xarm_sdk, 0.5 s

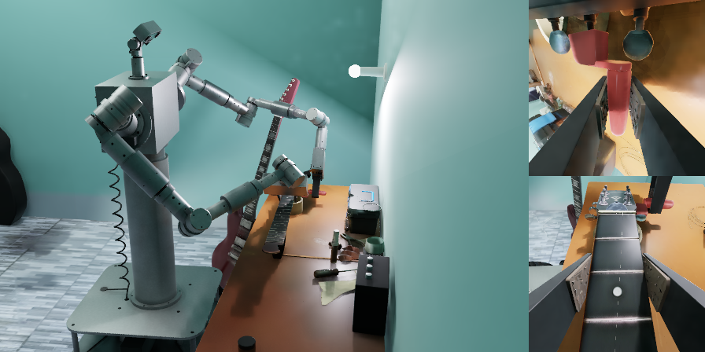R 447 59 87, 5 72 -69, 100 -6 1, 46. L 543 222 41, -7 -57 -82, 4 82 -57, 16. Camera 551 -1778 841, -10 93 -34, 99 10 0
right.set_servo_cartesian([447.4, 58.6, 86.7, 179.3, -46.2, 87.2])
right.set_gripper_position(502)
left.set_servo_cartesian([542.8, 222.1, 41.0, -145.3, -2.0, 176.1])
left.set_gripper_position(179)

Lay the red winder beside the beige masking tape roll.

right.set_servo_cartesian([450.7, 54.5, 84.6, 179.9, -45.3, 85.9])
right.set_gripper_position(412)
left.set_servo_cartesian([537.5, 220.3, 60.5, -151.0, 7.3, 171.3])
left.set_gripper_position(147)
